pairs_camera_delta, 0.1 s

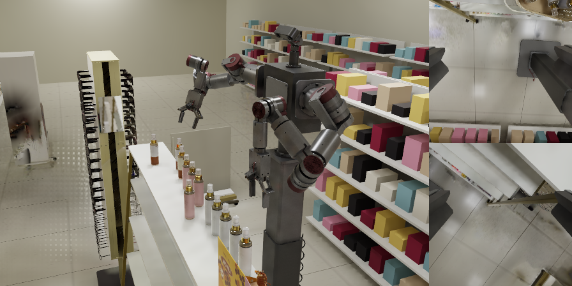R -155 -93 2334, -30 93 22, -83 -36 42, 82. L 161 217 1527, 2 94 34, -41 -30 86, 82. Camera 848, 0 -94 -34

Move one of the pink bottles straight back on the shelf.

R: position x=+0 y=+0 z=+0 | L: position x=-41 y=-12 z=+25 rotation rx=-2.3 ry=-3.9 rz=+0.6
